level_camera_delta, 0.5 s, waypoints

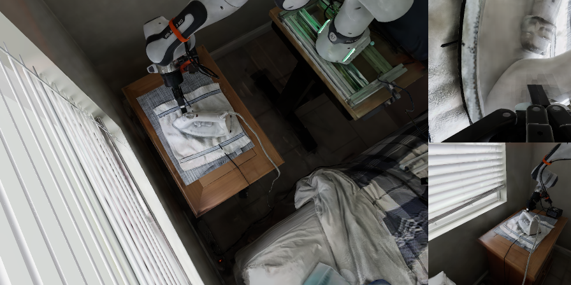R -117 1047 413, 26 70 -66, 20 -71 -67, 0. Camera 1144, 0 97 26, 100 0 0

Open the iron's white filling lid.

R492492490501502502500
